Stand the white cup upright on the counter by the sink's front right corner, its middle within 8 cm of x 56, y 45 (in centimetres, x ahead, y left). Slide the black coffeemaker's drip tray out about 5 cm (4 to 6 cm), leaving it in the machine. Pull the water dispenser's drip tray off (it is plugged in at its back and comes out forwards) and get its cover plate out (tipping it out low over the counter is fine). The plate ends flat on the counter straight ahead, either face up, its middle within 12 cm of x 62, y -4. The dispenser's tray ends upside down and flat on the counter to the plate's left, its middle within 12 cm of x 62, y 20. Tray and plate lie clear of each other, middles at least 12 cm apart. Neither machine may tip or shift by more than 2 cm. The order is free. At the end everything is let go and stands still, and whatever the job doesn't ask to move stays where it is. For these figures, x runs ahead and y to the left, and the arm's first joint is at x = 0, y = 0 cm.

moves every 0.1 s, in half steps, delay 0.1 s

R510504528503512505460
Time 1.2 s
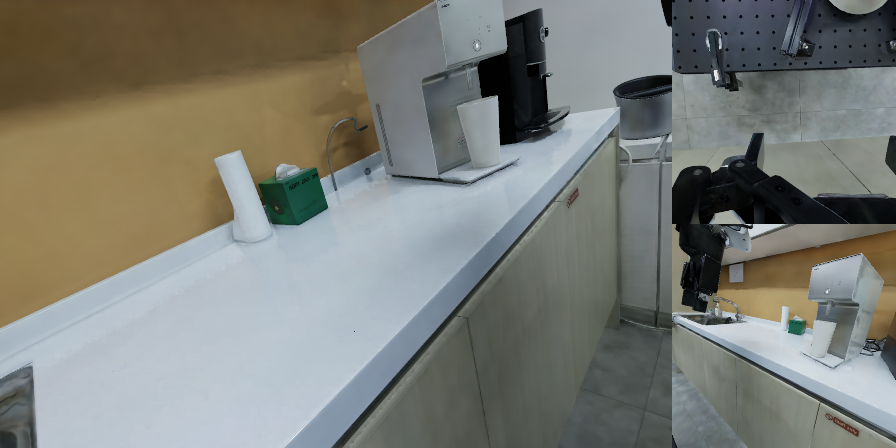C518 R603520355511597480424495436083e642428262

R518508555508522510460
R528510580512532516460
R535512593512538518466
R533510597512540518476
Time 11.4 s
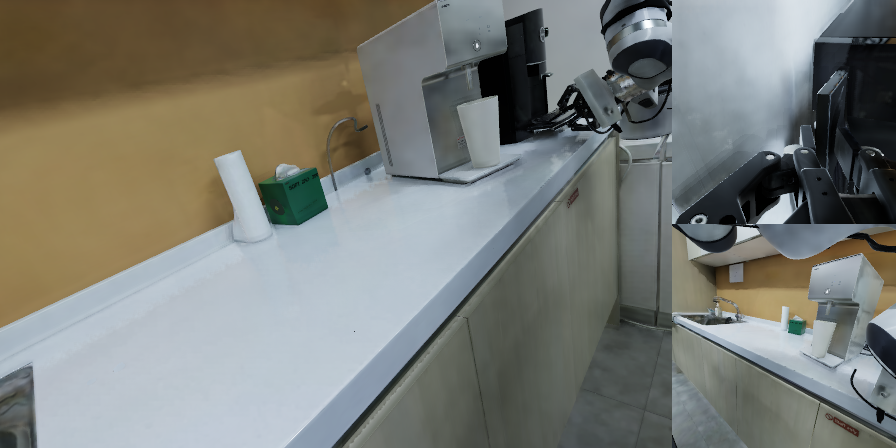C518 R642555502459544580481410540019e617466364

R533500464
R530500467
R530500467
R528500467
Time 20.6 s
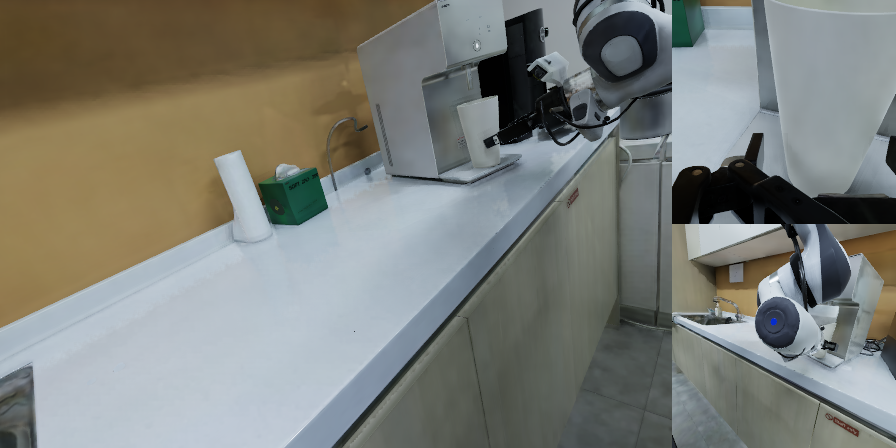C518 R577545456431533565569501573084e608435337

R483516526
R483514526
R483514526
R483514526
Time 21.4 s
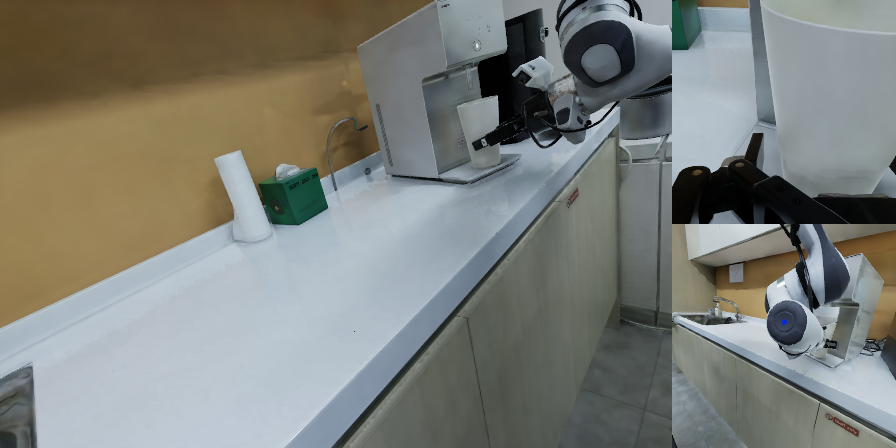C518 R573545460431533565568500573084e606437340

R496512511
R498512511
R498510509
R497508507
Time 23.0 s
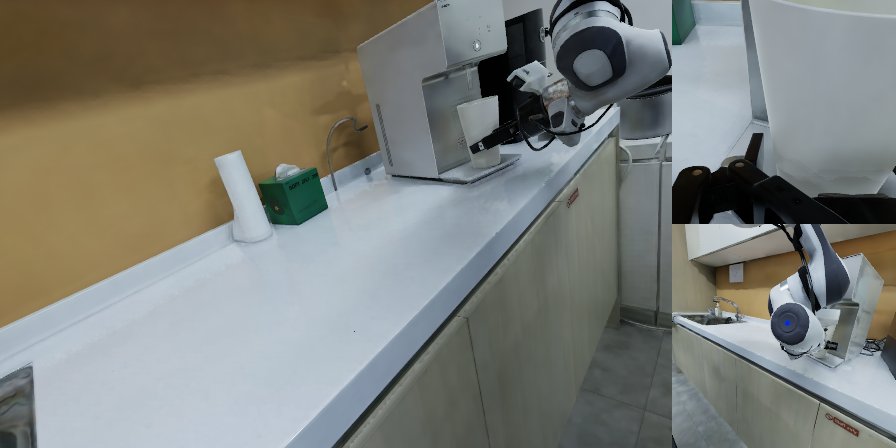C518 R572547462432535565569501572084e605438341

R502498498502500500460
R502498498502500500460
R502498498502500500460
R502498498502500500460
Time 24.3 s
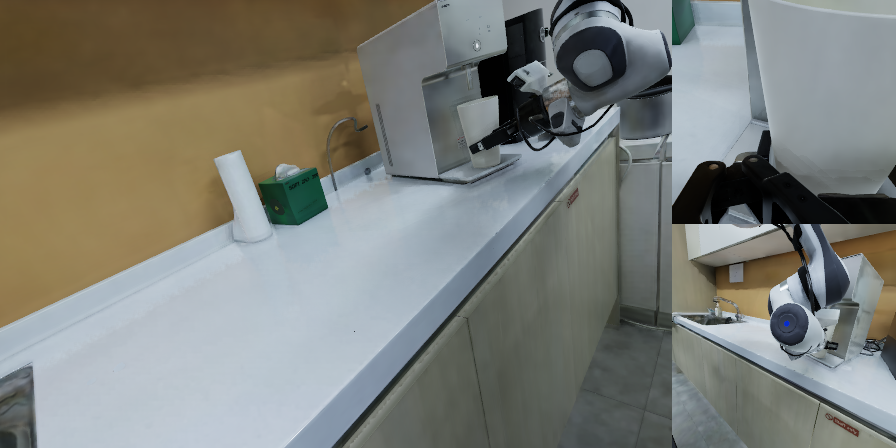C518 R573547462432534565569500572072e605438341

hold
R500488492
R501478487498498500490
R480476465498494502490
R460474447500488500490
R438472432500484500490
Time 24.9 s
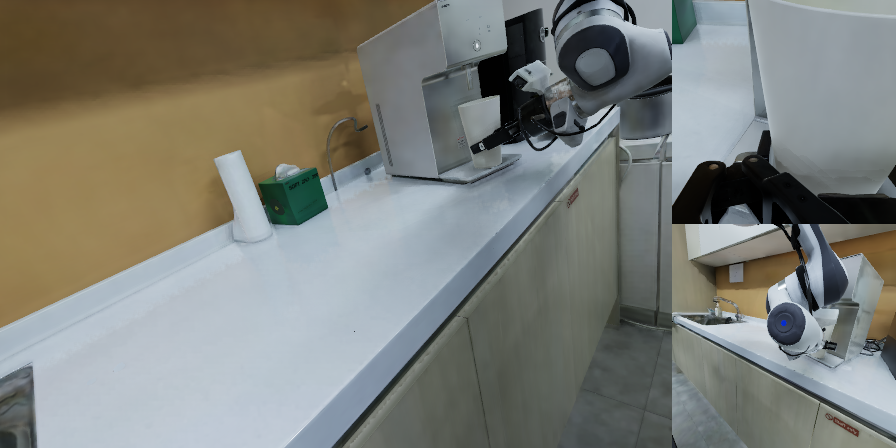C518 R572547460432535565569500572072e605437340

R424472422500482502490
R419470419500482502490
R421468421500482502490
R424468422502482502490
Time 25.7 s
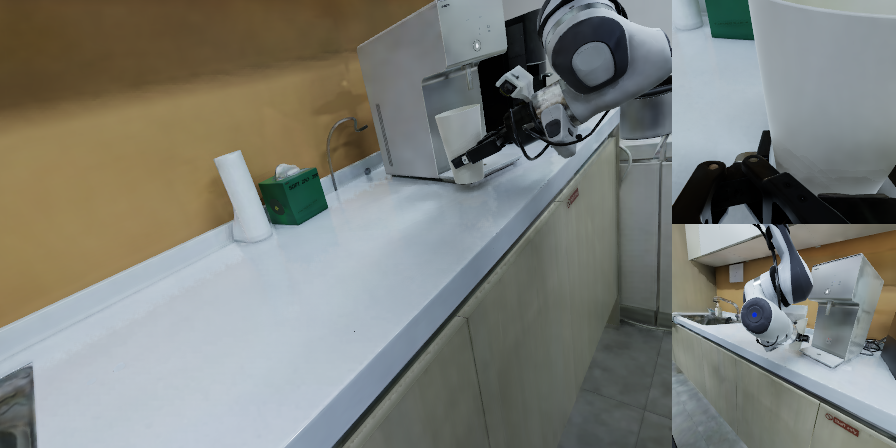C518 R552547438423536554557500582072e604431331

R429470427503486503490
R427470428503486503490
R427470430503486503490
R427470430503488503490
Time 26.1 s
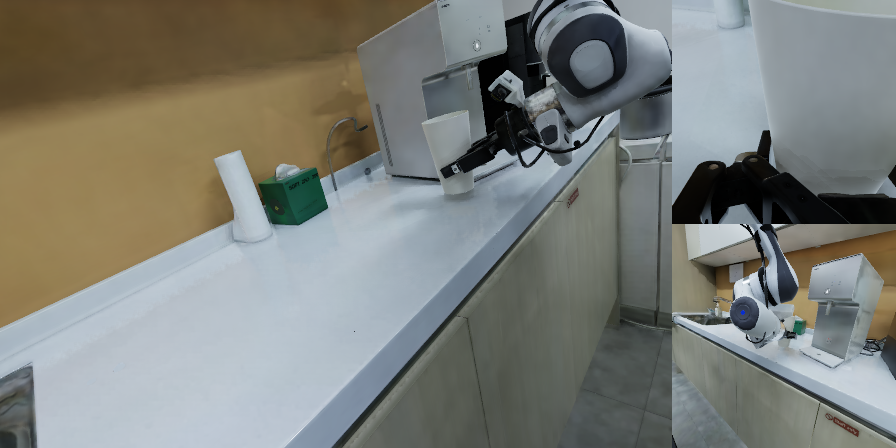C518 R542547426419536547551500586072e603429326

R428470432503488503490
R428470434501488504490
R428470434501488504490
R429470436500488502490
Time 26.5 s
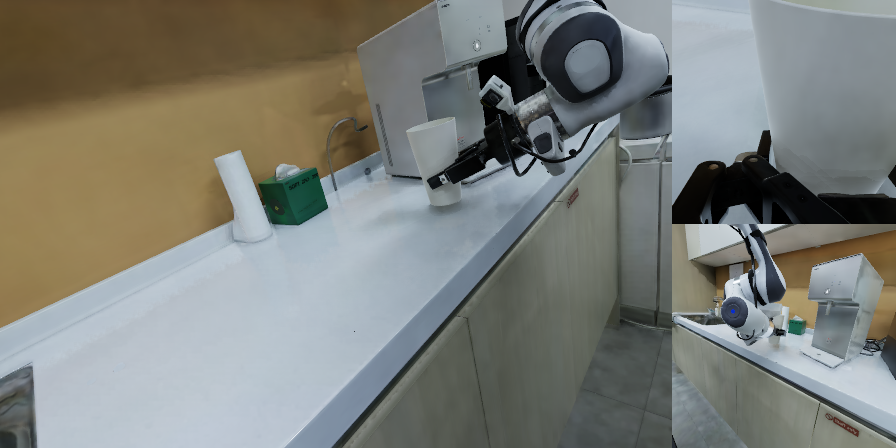C518 R532547414416535541544500590072e602428323

R429470436502490502490
R428472434502490502490
R428474434502490502490
R428474434500488502490
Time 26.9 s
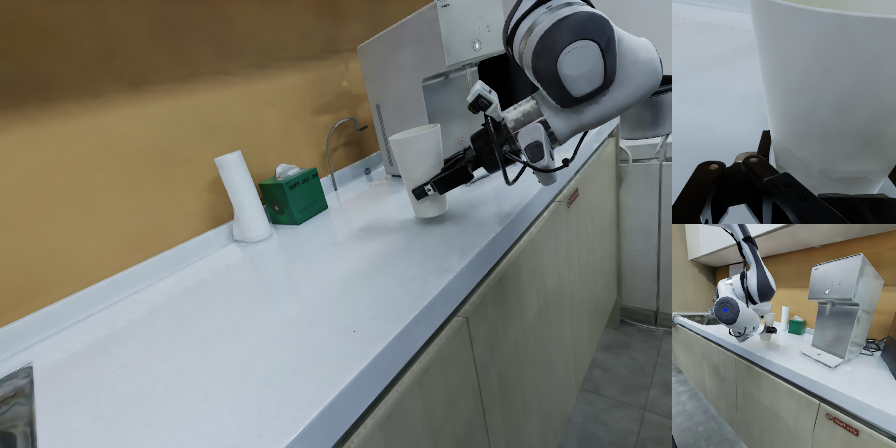C518 R521547402413535535537500593072e601426319

R429474436500488500490
R429474436500488500490
R429474436502490500490
R427474436502490502490
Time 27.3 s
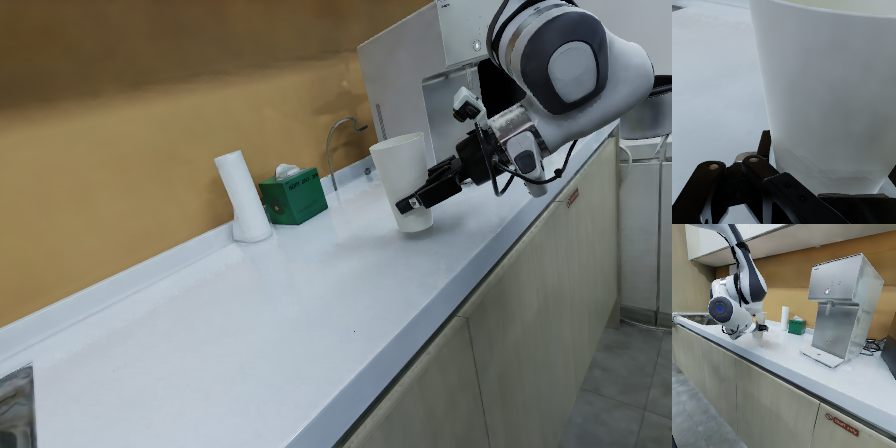C518 R511547390411535528530500595072e599426316

R426474434500490502490
R426474434500488502490
R427474436500488502490
R425474437500490500490
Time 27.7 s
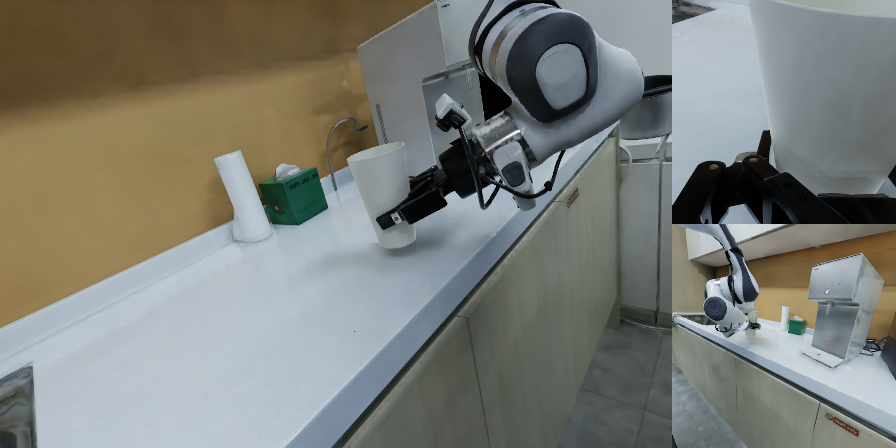C518 R502547379409534522523500597072e597426314

R425474437500490500490
R420474435500490500490
R419474438500488502490
R415474441500488502490
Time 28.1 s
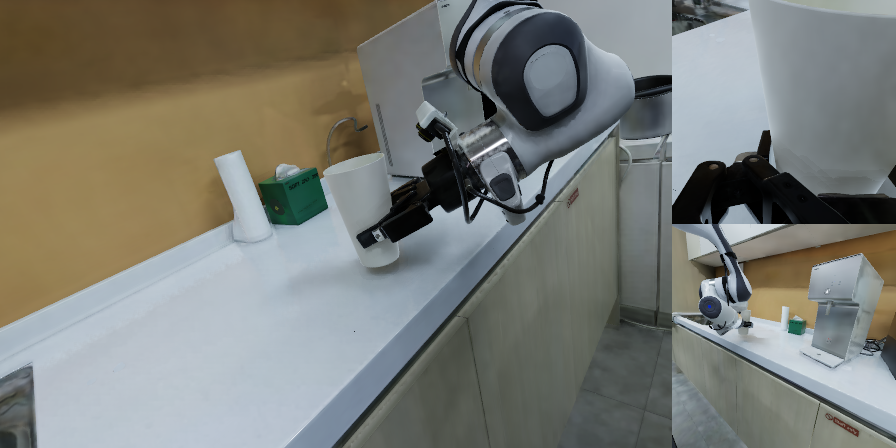C518 R493547367408535516517500599072e595426312

R414474443500488502490
R412478443500490502490
R410480442500490500490
R408486442500490500490
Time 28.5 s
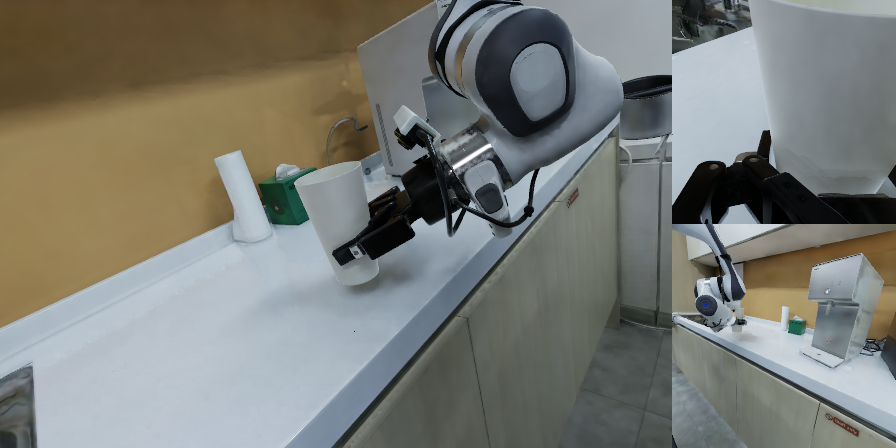C518 R484545356407534510510500599072e593426310

R403488441500488500490
R401492442498488500490
R401494442498488500490
R401494442498490500490
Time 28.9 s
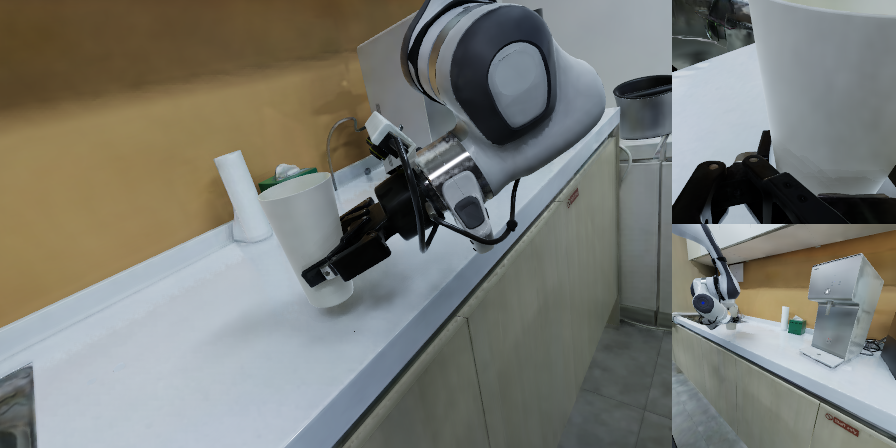C518 R476545346406534504504499600072e590426309

R401494442498490500490
R399494440498490500490
R399494440498488500490
R399494438498488500490
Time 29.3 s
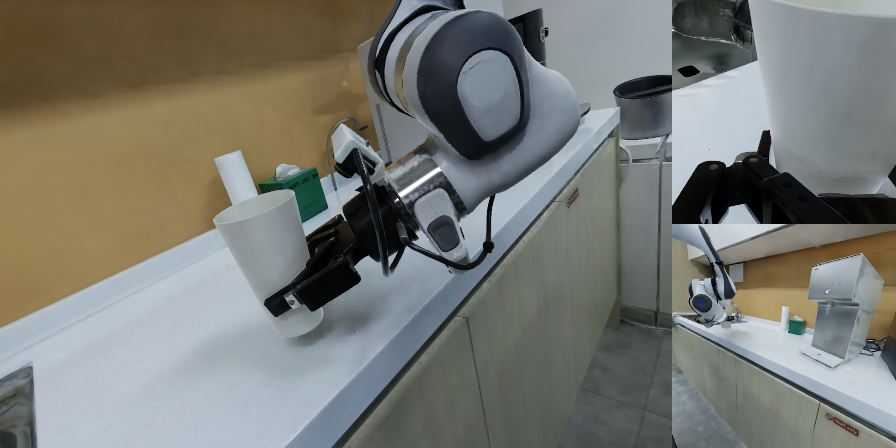C518 R465545334406534497496499600072e585429308

R399494438498488500490
R398494436498490500490
R399494438498490500490
R417494457498494500490
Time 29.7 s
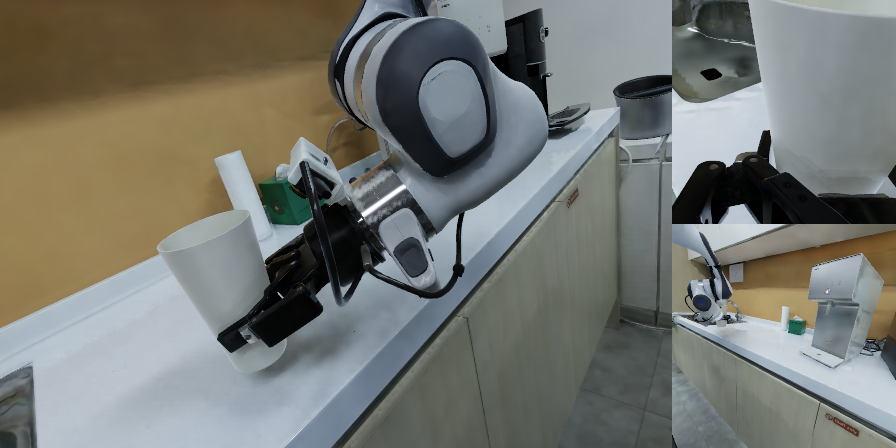C518 R455545323407534490489499599072e580431308

R422498464496494501490
R428500471
R435500475498496500490
R440510480
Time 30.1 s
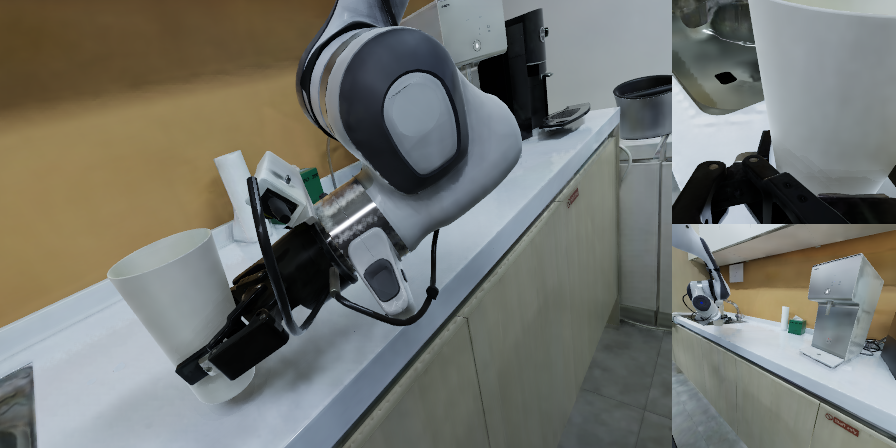C518 R449546317407534487485499599072e576433308

R448516485
R453518492
R460518496
R463514500
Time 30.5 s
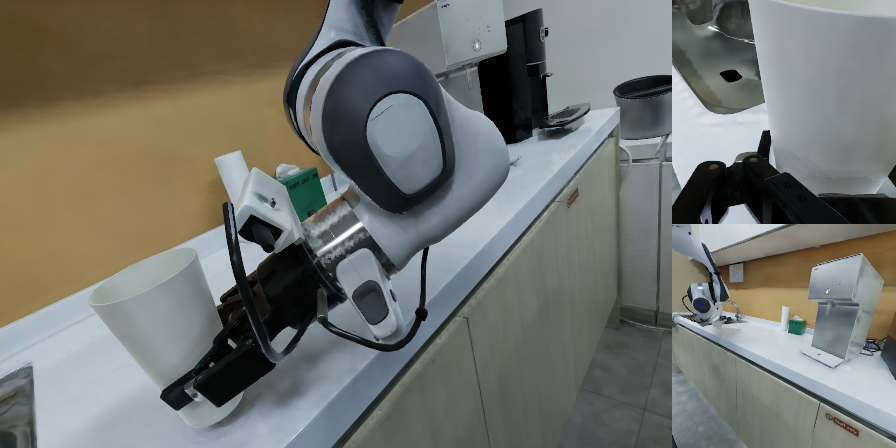C518 R447550315407535485484498599072e573435309

R464510504
R464508504
R466508503
R466504503
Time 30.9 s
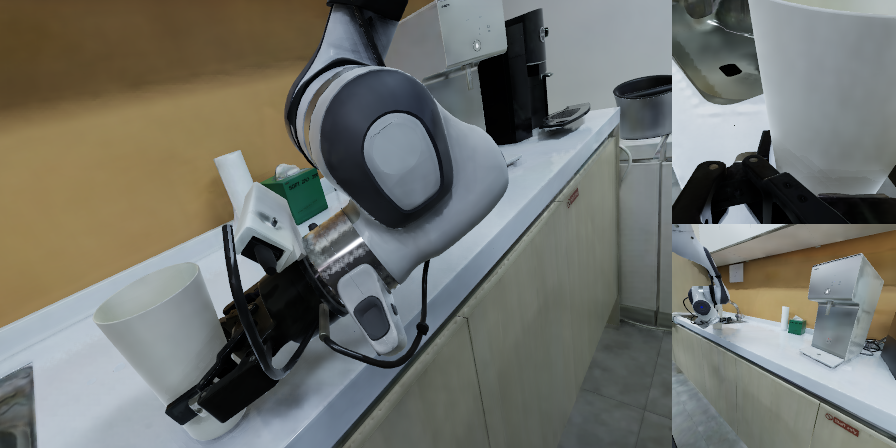C518 R446553315408536486484498599072e571437310

R466498503
R468498503
R468498503
R468498503
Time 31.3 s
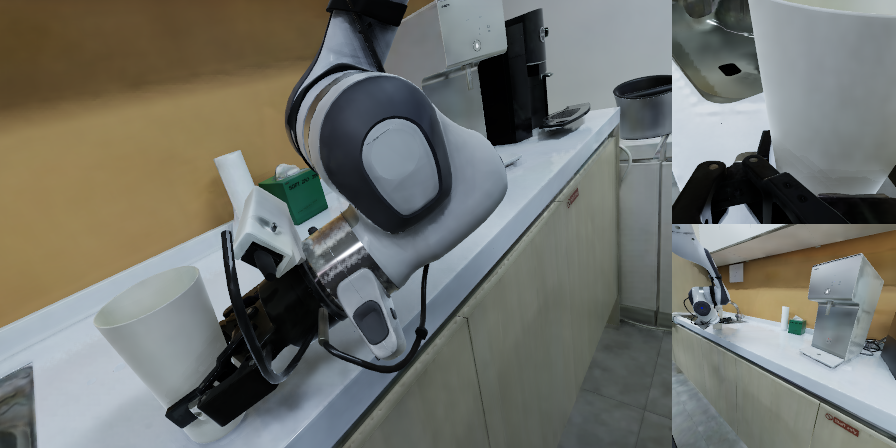C518 R446553315408535486484499599072e570438311

R472498502
R480498502
R488498503
R497498503
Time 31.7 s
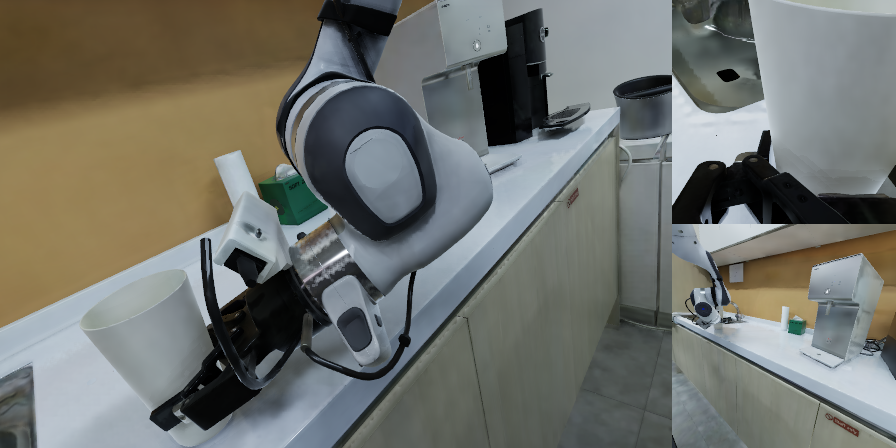C518 R442553315407534486485499599072e569439311

hold
R506498501
R506498499
R506498499
R506498499
R506498499
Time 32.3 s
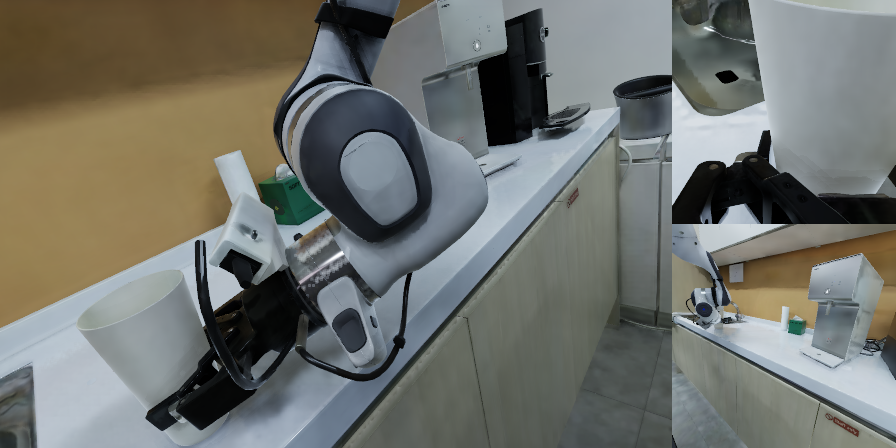C518 R442553315407534486485499599072e568440311

R506498499
R506498499
R506498499
R506498499500498498514
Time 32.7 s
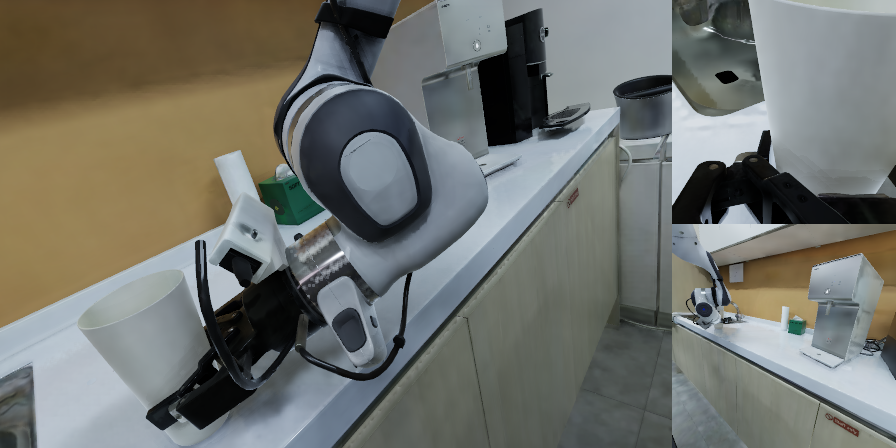C518 R442553315407534486485500599072e568440311

R506498499500498498512
R506498499500498498512
R505500497500498498506
R507508496
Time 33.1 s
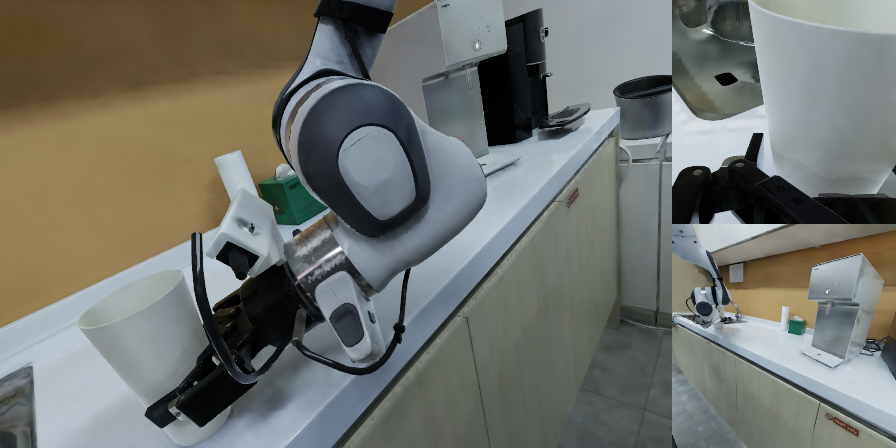C518 R441551316407533486486500599084e569439311

R507510494
R507510494
R503508497
R500504500
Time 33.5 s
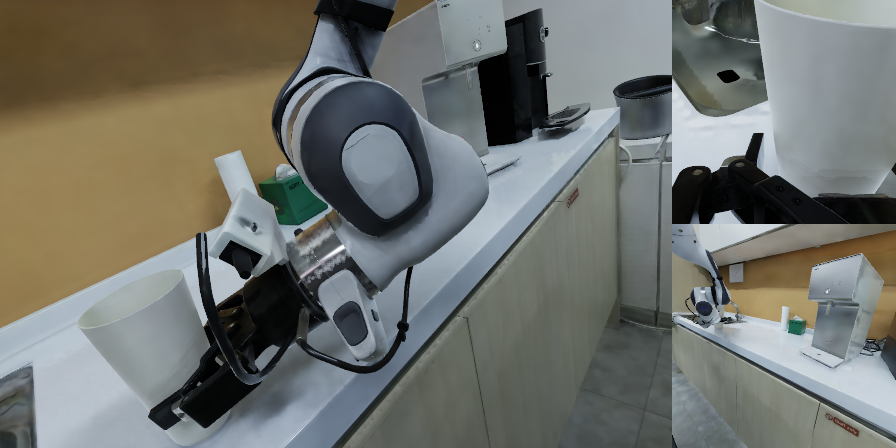C518 R442552315407535485485500599084e569439311

hold
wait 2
R526498507
R554494511
R579488516
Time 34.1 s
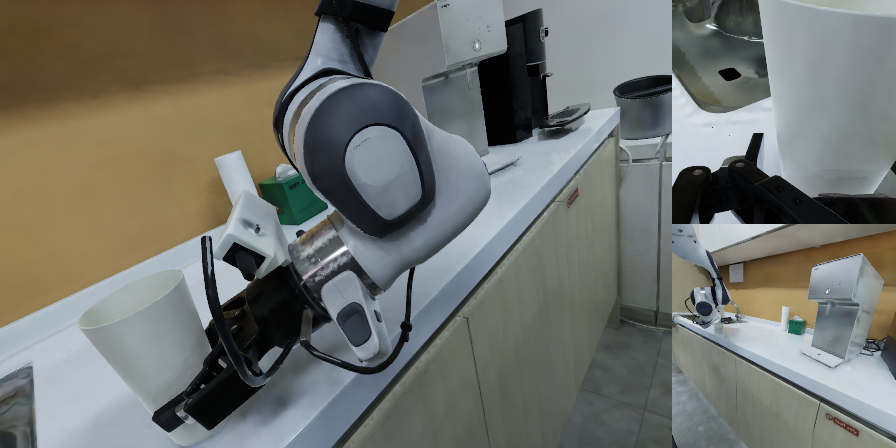C518 R444554315408536485484500599084e570438311

R595478520498502502500
R595472532493508504500
R591468544486514503500
R584470555482520504500
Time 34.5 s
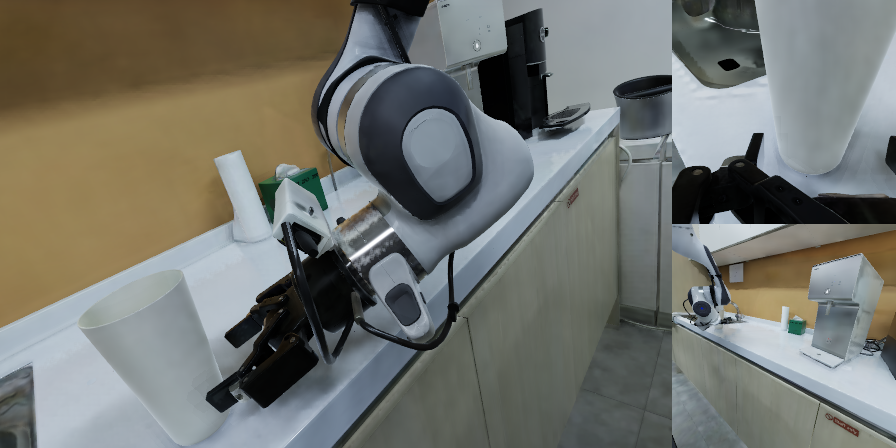C518 R456553320408536487487503599084e576434310

R577470563478524503500
R574472566476526503500
R570472569474528504500
R568474569474528504500
